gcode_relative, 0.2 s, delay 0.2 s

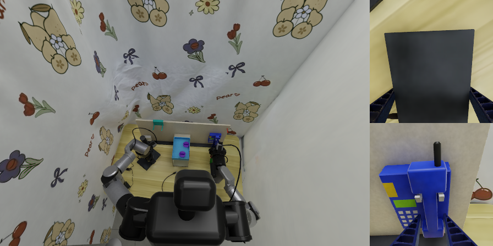R 538 -233 139, 97 -2 -24, -3 -100 -3, 34. L 441 281 23, 13 -10 -99, -61 -79 0, 102. Camera -82 22 1413, 52 -1 -85, 2 -100 2

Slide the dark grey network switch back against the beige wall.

T1 G91 G1 X0.0 Y0.0 Z0.0 A0.0 B0.0 C0.0 S33.8
T2 G91 G1 X11.6 Y-0.1 Z-0.2 A0.1 B-0.2 C-6.7 S89.5
